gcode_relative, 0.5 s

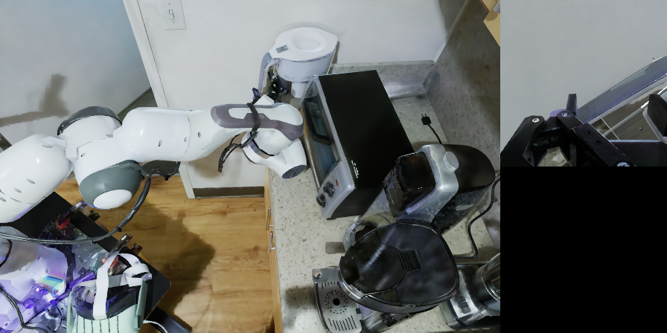R 799 -224 151, 69 72 0, 47 -44 77, 72. Camera 96 -637 937, 45 29 -84, 55 -84 0

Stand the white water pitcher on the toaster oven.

G91 G1 X8.6 Y9.6 Z0.0 A0.0 B0.0 C0.0 S70.8
